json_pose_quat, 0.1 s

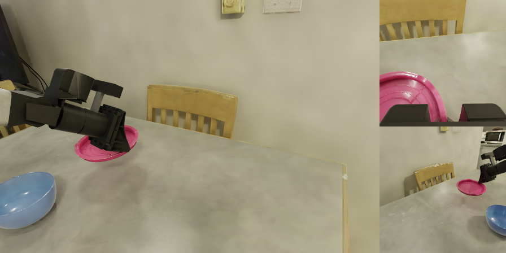R 631 -57 110, 81 -11 -57, -14 -99 0, 8. Camera 283 -486 423, 76 48 -45, 51 -86 -6
{"arm": {"position": [0.631, -0.057, 0.110], "rotation": [0.031, 0.885, -0.060, 0.461], "gripper": 0.008}}

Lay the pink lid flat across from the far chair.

{"arm": {"position": [0.661, -0.074, 0.041], "rotation": [0.044, 0.897, -0.088, 0.430], "gripper": 0.000}}
